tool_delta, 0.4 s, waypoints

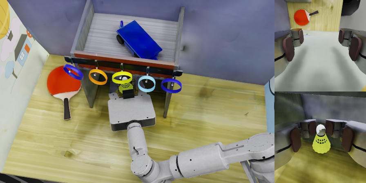R -52 998 585, -14 41 90, 99 3 14, 25. L -425 577 433, 2 100 -1, -15 -1 -99, 102. Camera 1092, 0 89 46, 100 0 0

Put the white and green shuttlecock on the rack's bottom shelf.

R510505521500500501499 L500500500
